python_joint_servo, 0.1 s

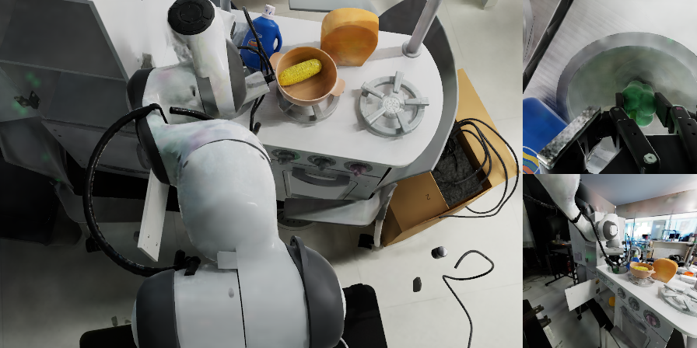R joints -3 48 4 -81 -9 136 -14, 770 -6 266, 16 -5 -99, -33 94 -10, 40. Camera 231 -27 1268, 33 -4 -94, -13 -99 0
arm.servo_j([-0.048, 0.831, 0.064, -1.416, -0.164, 2.377, -0.244])
arm.gripper.move(0.040)

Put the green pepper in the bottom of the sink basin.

arm.servo_j([-0.042, 0.879, 0.057, -1.372, -0.171, 2.388, -0.239])
arm.gripper.move(0.064)
